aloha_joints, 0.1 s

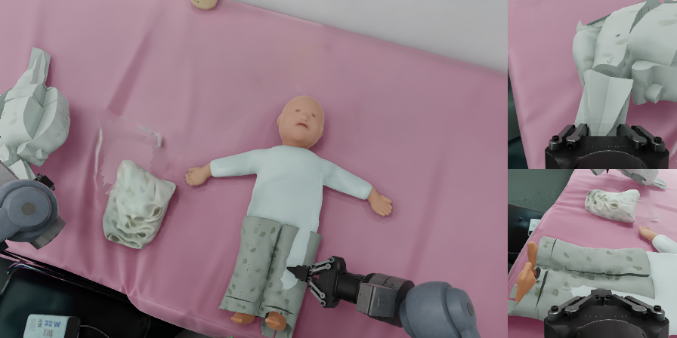R joints -79 52 20 126 -13 -11 -63, 269 -39 60, 16 74 -65, 97 0 25, 0. L joints 112 -15 -53 -124 -121 -11 -73, 308 525 58, 28 49 -82, 86 -50 0, 27. Camera 121 1 934, 36 8 -93, 22 -97 0
[1.958, -0.256, -0.933, -2.169, -2.113, -0.195, -1.278, 0.26, -1.379, 0.915, 0.353, 2.202, -0.225, -0.200, -1.094, 0.00]

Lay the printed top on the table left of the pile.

[2.043, -0.325, -1.031, -2.171, -2.156, -0.109, -1.251, 0.00, -1.379, 0.915, 0.353, 2.202, -0.225, -0.200, -1.094, 0.00]
